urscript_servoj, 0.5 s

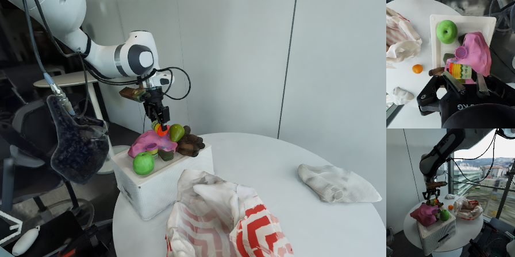R joints 10 15 13 -112 -7 128 28, 568 226 281, 1 -2 -100, 2 100 -1, 65. Camera 196 -383 596, 61 67 -43, 71 -70 -8
servoj([0.1750, 0.2694, 0.2245, -1.9523, -0.1145, 2.2358, 0.4806])
rq_move(66)

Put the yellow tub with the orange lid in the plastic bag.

servoj([0.1681, 0.2769, 0.2352, -1.9276, -0.0960, 2.2140, 0.4607])
rq_move(183)
